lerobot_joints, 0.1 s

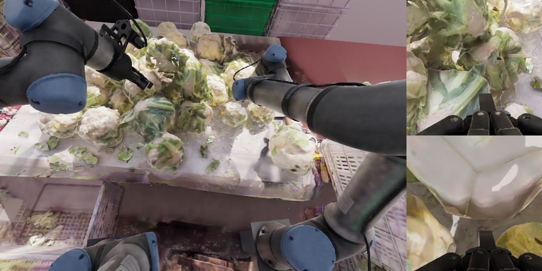R joints -80 -116 -101 -44 94 -130, 657 -306 72, 15 10 -98, 63 75 17, 0. L joints -83 -79 -109 -64 64 52, 503 120 344, 34 -40 -85, -77 -64 0, 0. Camera 70 2 757, 49 -9 -87, -9 -99 5
{"right_j1.pos": -79.8, "right_j2.pos": -116.5, "right_j3.pos": -100.6, "right_j4.pos": -43.5, "right_j5.pos": 94.0, "right_j6.pos": -130.0, "right_grip.pos": 0, "left_j1.pos": -82.6, "left_j2.pos": -78.8, "left_j3.pos": -108.5, "left_j4.pos": -64.2, "left_j5.pos": 63.9, "left_j6.pos": 52.2, "left_grip.pos": 0}

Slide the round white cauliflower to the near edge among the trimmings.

{"right_j1.pos": -79.3, "right_j2.pos": -117.3, "right_j3.pos": -101.4, "right_j4.pos": -42.0, "right_j5.pos": 93.9, "right_j6.pos": -129.6, "right_grip.pos": 0, "left_j1.pos": -82.6, "left_j2.pos": -78.8, "left_j3.pos": -108.5, "left_j4.pos": -64.2, "left_j5.pos": 63.9, "left_j6.pos": 52.2, "left_grip.pos": 1}
